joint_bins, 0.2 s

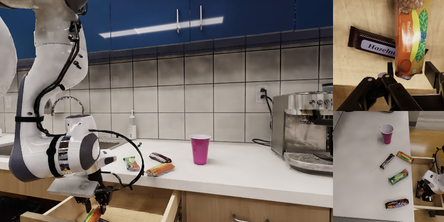R joints 20 33 -8 -148 -10 195 16, 452 99 83, 23 2 -97, -8 100 0, 50. Camera -44 -259 444, 98 20 -3, 20 -98 -1

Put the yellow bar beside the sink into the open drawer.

126 128 129 127 127 130 129 188
